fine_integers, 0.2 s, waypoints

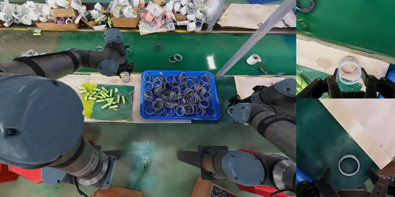R 276 -508 36, 0 1 -100, -71 -70 -1, 88. L 504 159 50, 0 1 -100, 26 -97 -1, 58. Camera 67 8 756, 37 0 -93, 0 -100 0
27580,-50785,3560,-28950,12048,-11,8758,50390,15856,5029,-31072,-4117,-30,5763

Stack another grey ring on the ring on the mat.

27785,-50905,2084,-28944,12048,-24,7560,50504,15855,3567,-31070,-4119,-31,1750
